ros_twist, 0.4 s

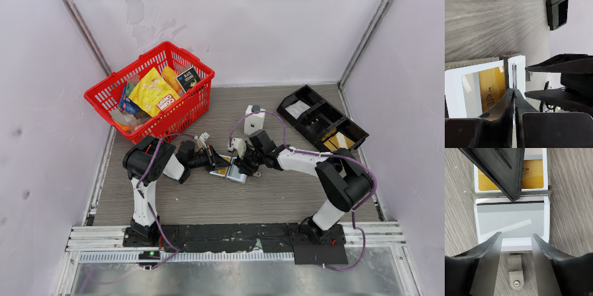R 269 -46 36, 23 64 -74, 94 -34 0, 39. L 290 16 28, 34 -89 -30, -12 -36 93, 1. Camera -171 10 952, 50 2 -86, -1 -100 -3

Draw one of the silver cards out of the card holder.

right_twist: {linear: {x: 0.000, y: 0.000, z: 0.000}, angular: {x: 0.00, y: 0.00, z: 0.00}}
right_gripper: {position: 0.040}
left_twist: {linear: {x: 0.015, y: 0.040, z: 0.005}, angular: {x: 0.00, y: 0.00, z: 0.01}}
left_gripper: {position: 0.000}
